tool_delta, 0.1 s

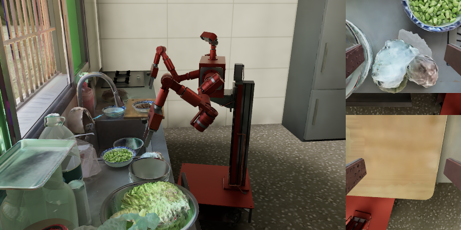R -184 626 2410, -26 96 -3, -13 0 99, 94. L -129 615 1335, -34 94 -4, -12 0 99, 94. Base. Head 31 46. Camera 784, 0 34 94, 100 0 0

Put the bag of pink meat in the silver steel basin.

R500500500500500500500 L497501502501498495500 B500500500 E500500
